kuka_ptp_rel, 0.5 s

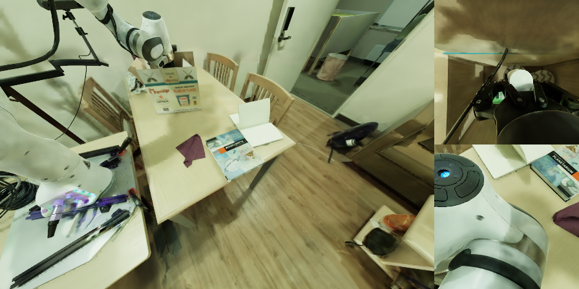R joints 15 25 23 -117 7 158 141, 525 433 138, 13 35 -93, 94 -35 0, 52. Camera 342 -425 517, 32 53 -78, 86 -51 1

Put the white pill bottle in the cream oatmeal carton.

PTP_REL {A1 0.33, A2 1.19, A3 -0.33, A4 0.09, A5 -0.09, A6 0.91, A7 -0.12}
GRIP(65.5)
